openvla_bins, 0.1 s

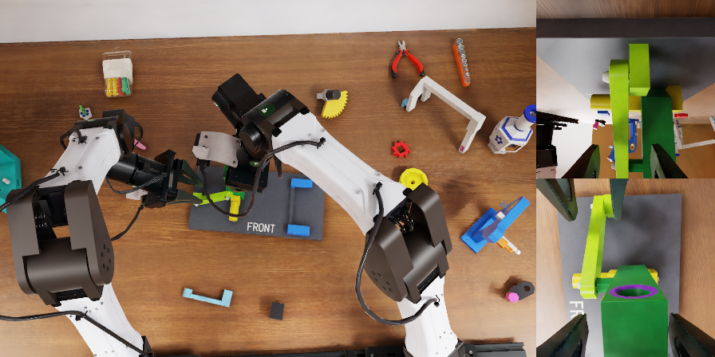R -54 -5 841, -29 35 89, 11 -91 40, 51. L -137 27 875, 76 31 58, 10 -93 37, 32. Camera 906, 1 -36 -93

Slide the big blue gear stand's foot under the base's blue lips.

128 128 128 128 128 128 140 128 128 128 128 128 128 89
